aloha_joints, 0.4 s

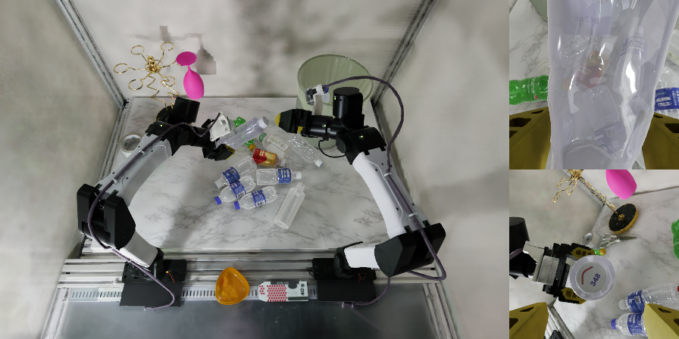R joints 17 76 79 -32 -41 27, 338 -97 358, 47 81 -36, 45 -57 -69, 62. L joints -21 91 79 -38 34 44, 351 62 237, 28 -73 -63, -96 -26 -12, 57. Camera -166 -6 965, 50 -1 -87, -1 -100 1
[-0.363, 1.594, 1.387, -0.666, 0.600, 0.763, 0.62, 0.294, 1.335, 1.386, -0.551, -0.720, 0.473, 0.67]

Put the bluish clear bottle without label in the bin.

[-0.363, 1.594, 1.387, -0.666, 0.600, 0.763, 0.44, 0.326, 1.398, 1.434, -0.529, -0.688, 0.492, 0.67]
